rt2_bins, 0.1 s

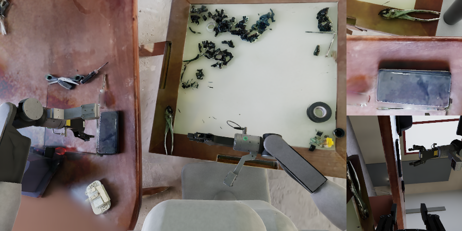R 276 81 148, 21 98 3, 8 -5 100, 40. L 338 446 187, 4 -15 -99, -100 -6 -3, 70. Camera 156 -24 977, 23 19 -95, -4 -98 -21

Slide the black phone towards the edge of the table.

0 127 130 128 127 126 130 115 126 130 128 130 129 127 0
